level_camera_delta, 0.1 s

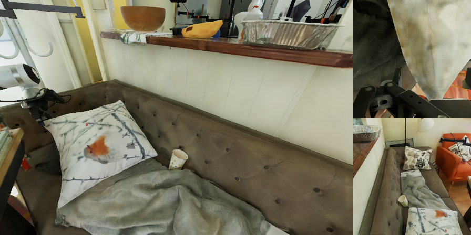R -646 473 575, 49 64 -59, 26 -76 -60, 88. Camera 660, 2 55 83, 100 -3 0

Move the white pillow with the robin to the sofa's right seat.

R498506498497500499500
